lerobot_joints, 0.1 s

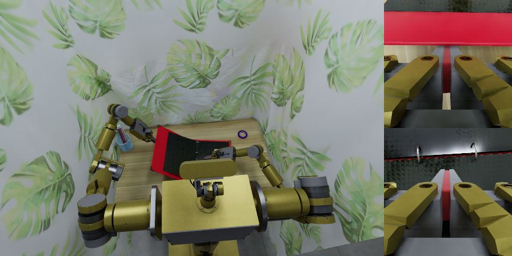R joints 112 -91 64 83 52 -67 125, 437 -65 37, 20 81 -56, 97 -23 1, 0. L joints -136 -78 118 -79 -59 103 60, 527 261 160, -6 -47 -88, -99 12 0, 0. Camera -193 46 1306, 57 -2 -82, -7 -100 -3
{"right_j1.pos": 112.1, "right_j2.pos": -91.1, "right_j3.pos": 64.1, "right_j4.pos": 83.0, "right_j5.pos": 52.5, "right_j6.pos": -66.8, "right_j7.pos": 125.4, "right_grip.pos": 0, "left_j1.pos": -135.6, "left_j2.pos": -77.7, "left_j3.pos": 118.5, "left_j4.pos": -79.4, "left_j5.pos": -58.7, "left_j6.pos": 102.7, "left_j7.pos": 60.3, "left_grip.pos": 0}

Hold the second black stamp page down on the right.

{"right_j1.pos": 113.3, "right_j2.pos": -90.3, "right_j3.pos": 64.3, "right_j4.pos": 88.6, "right_j5.pos": 51.8, "right_j6.pos": -71.4, "right_j7.pos": 130.7, "right_grip.pos": 0, "left_j1.pos": -136.9, "left_j2.pos": -79.4, "left_j3.pos": 118.1, "left_j4.pos": -80.2, "left_j5.pos": -60.0, "left_j6.pos": 103.5, "left_j7.pos": 57.8, "left_grip.pos": 0}
